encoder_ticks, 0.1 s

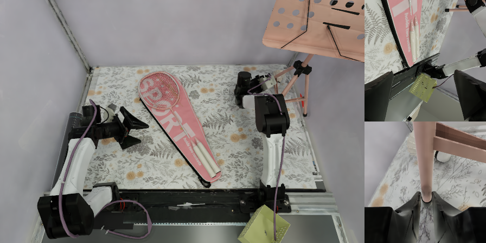R joints 6 137 85 32 63 44, 577 -381 59, 53 -83 -17, -79 -41 -45, 15. L joints 6 60 45 -40 49 -44, 228 185 187, 45 -71 -54, 31 -44 84, 86. Camera -175 -1 955, 51 3 -86, 1 -100 -3
2112,3607,3014,2412,2760,2550,15,2112,2732,2560,1591,2604,1543,86

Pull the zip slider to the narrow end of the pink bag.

2108,3608,3013,2419,2768,2543,36,2112,2732,2560,1591,2604,1543,86
